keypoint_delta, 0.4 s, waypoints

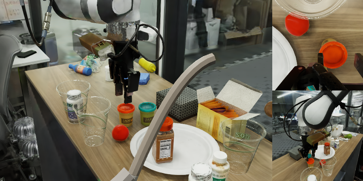R -36 382 786, -2 100 -2, -49 0 87, 47. Camera 472, 0 42 91, 100 0 0

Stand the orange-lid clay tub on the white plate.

R504502498504500511508499502
